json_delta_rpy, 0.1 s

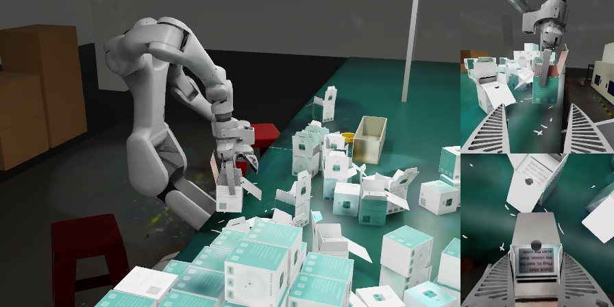R 357 -98 135, 13 3 -99, 26 -97 1, 96. L 319 80 121, 29 -95 -15, -96 -29 2, 118. Camera 909 -1670 861, -32 88 -34, 94 34 0

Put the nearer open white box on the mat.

{"right": {"position": {"x": -3.3, "y": -14.0, "z": -4.2}, "rotation": {"roll": 0.0, "pitch": 0.0, "yaw": -3.3}, "grip": 0.76}, "left": {"position": {"x": 0.0, "y": -12.1, "z": -6.2}, "rotation": {"roll": -0.7, "pitch": -0.2, "yaw": -1.5}}}
